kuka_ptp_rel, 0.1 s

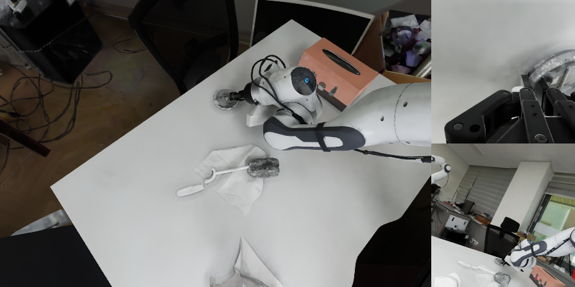R joints -4 85 7 -52 -16 174 33, 876 11 22, 60 1 -80, 31 92 25, 12. Camera 497 403 722, 35 -27 -89, -61 -79 0

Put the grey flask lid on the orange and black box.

PTP_REL {A1 0.08, A2 -1.28, A3 -0.20, A4 -1.49, A5 0.35, A6 0.22, A7 -0.15}
GRIP(0.1)
